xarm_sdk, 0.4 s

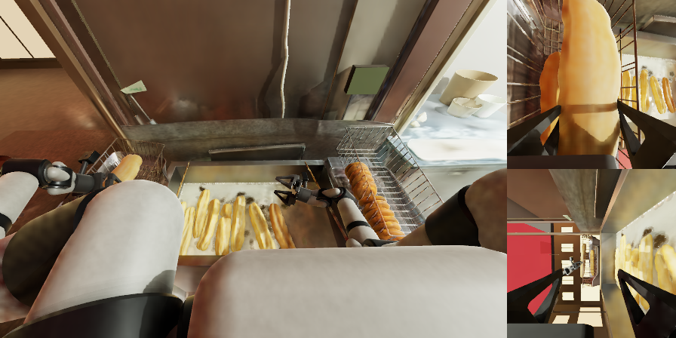R 520 -35 245, 44 90 0, -1 1 -100, 90. L 460 576 337, 50 -15 -85, 0 -98 18, 75. Base. Camera 63 63 841, 68 0 -73, -1 -100 -2
right.set_servo_cartesian([520.2, -35.1, 244.9, -89.9, 0.4, -26.2])
right.set_gripper_position(848)
left.set_servo_cartesian([459.6, 575.7, 336.5, 168.3, -29.6, 6.1])
left.set_gripper_position(708)
base.move(0.0, 0.0, 0.0)

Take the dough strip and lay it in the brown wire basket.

right.set_servo_cartesian([520.3, -35.0, 245.1, -89.7, 0.4, -26.2])
right.set_gripper_position(850)
left.set_servo_cartesian([452.3, 570.1, 288.7, 167.3, -28.8, 6.8])
left.set_gripper_position(690)
